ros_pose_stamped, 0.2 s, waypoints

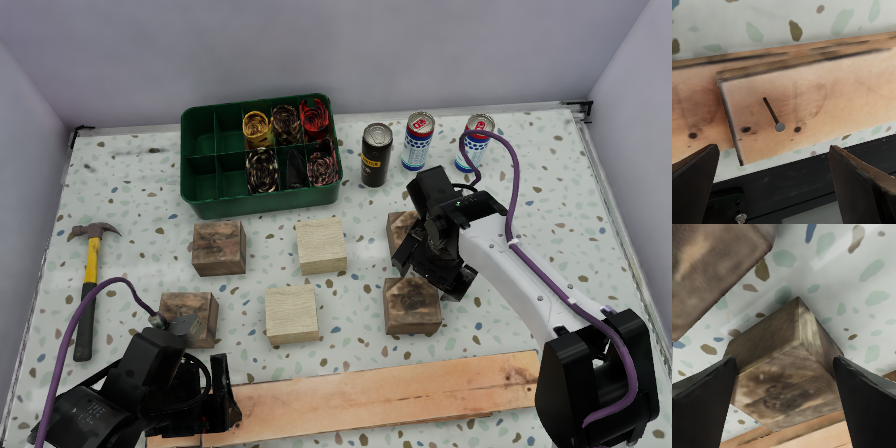R 371 -148 63, 19 -7 -98, -55 -83 -5, 71. L 144 191 78, 30 -28 -91, 6 -95 31, 81. Camera 49 -7 872, 47 2 -88, 2 -100 -1
right_pose: {position: {x: 0.3709, y: -0.1480, z: 0.0631}, orientation: {x: 0.952, y: -0.290, z: 0.100, w: 0.006}}
right_gripper: {position: 0.0710}
left_pose: {position: {x: 0.1444, y: 0.1914, z: 0.0784}, orientation: {x: 0.977, y: 0.053, z: 0.144, w: 0.149}}
left_gripper: {position: 0.0813}

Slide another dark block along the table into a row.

right_pose: {position: {x: 0.3607, y: -0.1292, z: 0.0502}, orientation: {x: 0.954, y: -0.289, z: 0.080, w: 0.018}}
right_gripper: {position: 0.0702}
left_pose: {position: {x: 0.1445, y: 0.1913, z: 0.0784}, orientation: {x: 0.977, y: 0.052, z: 0.145, w: 0.150}}
